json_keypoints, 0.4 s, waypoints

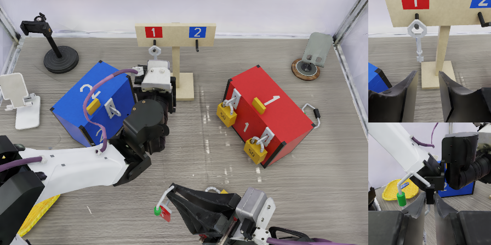R 122 -1 258, 59 76 27, 80 -59 -10, 10. L 417 44 184, 100 -5 -1, -5 -100 0, 31. Camera 5 0 720, 48 -2 -88, -1 -100 2
{"right": {"points": [50.6, -91.7, 226.1, 109.8, 8.2, 259.9, 134.0, -9.6, 256.9]}, "left": {"points": [296.7, 50.6, 185.9, 415.2, 18.9, 184.1, 417.9, 69.7, 184.2]}}

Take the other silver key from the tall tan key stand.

{"right": {"points": [50.6, -91.7, 226.0, 113.9, 5.2, 259.3, 129.9, -6.6, 257.3]}, "left": {"points": [312.8, 52.6, 183.2, 432.8, 27.3, 184.2, 432.8, 77.5, 183.8]}}
